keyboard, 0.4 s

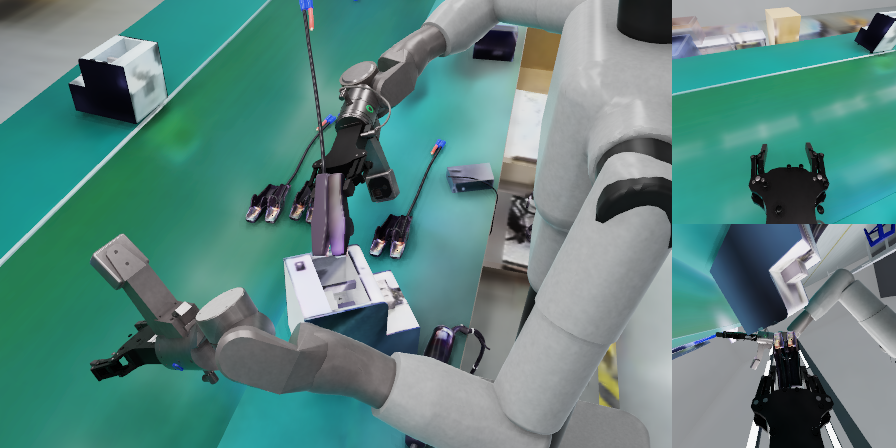R -5 555 732, -23 9 -97, 86 -44 -25, 44. L -288 683 557, -69 57 44, 54 0 84, 70. Camera 797, 0 64 76, 100 0 0

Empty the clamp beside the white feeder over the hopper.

R> a1 f2 w1 k1 q10 j14 x44
